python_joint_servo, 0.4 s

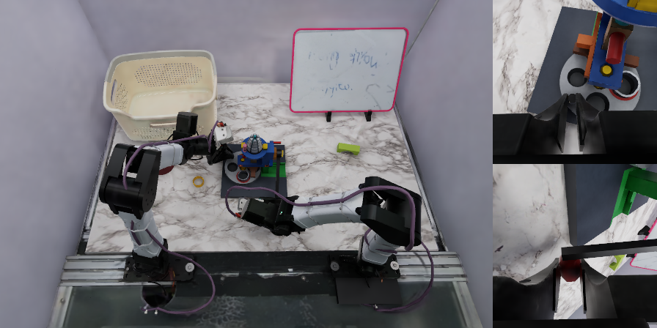R joints 72 97 48 -26 38 -21, 194 -77 40, 64 -1 -77, 77 -4 64, 24. L joints -15 104 53 7 54 41, 365 94 73, 22 -88 -42, -97 -22 -4, 12. Camera -168 55 940, 49 -1 -87, -1 -100 1
right.servo_j([1.265, 1.694, 0.839, -0.455, 0.671, -0.370])
right.gripper.move(0.024)
left.servo_j([-0.256, 1.813, 0.917, 0.125, 0.940, 0.713])
left.gripper.move(0.012)

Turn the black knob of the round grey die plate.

right.gripper.move(0.000)
left.servo_j([-0.255, 1.817, 0.888, 0.089, 0.890, 0.721])
left.gripper.move(0.011)
